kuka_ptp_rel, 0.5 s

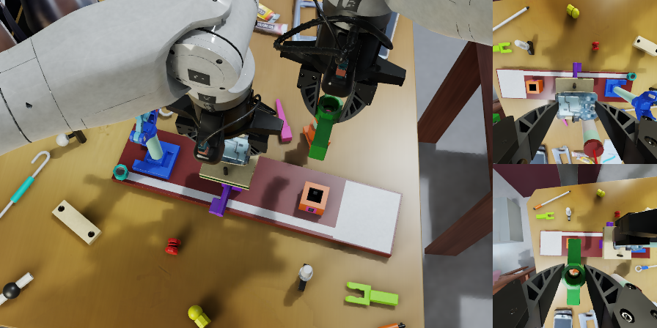R joints 24 -86 -50 -61 47 -46 73, 454 -31 222, -26 5 -97, 18 98 0, 32. L joints 9 -52 -4 -98 10 -39 -87, 413 104 165, 1 -2 -100, 15 99 -2, 68. Camera 92 42 834, 40 4 -91, 11 -99 0

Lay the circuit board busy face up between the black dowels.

R: GRIP(0.0)
L: PTP_REL {A1 -4.98, A2 -2.35, A3 7.84, A4 3.24, A5 0.08, A6 -1.23, A7 6.16}
L: GRIP(27.0)
